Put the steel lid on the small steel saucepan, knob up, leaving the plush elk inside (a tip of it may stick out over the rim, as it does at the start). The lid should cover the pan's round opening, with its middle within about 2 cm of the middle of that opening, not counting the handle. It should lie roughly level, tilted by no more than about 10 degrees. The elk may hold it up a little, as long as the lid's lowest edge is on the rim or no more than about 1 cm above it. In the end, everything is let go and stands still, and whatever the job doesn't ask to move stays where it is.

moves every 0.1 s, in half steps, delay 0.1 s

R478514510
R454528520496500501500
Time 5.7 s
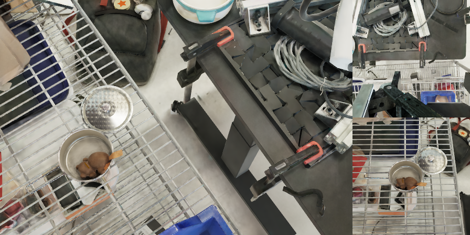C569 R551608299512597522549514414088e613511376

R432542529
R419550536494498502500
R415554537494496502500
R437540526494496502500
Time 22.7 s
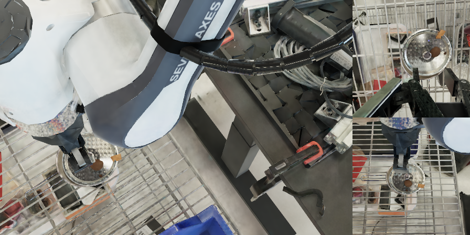C569 R460676307501600500550500413041e542537349

hold
hold
hold
hold
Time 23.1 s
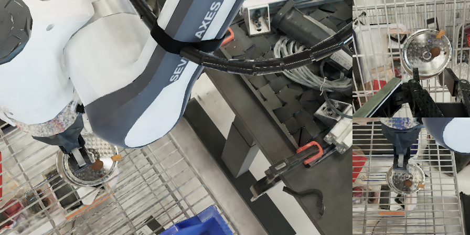C569 R460676307501600500550500413041e542537349

hold
hold
hold
hold
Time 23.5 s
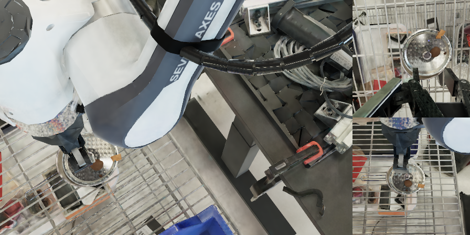C569 R460676307501600500550500413041e542537349

done
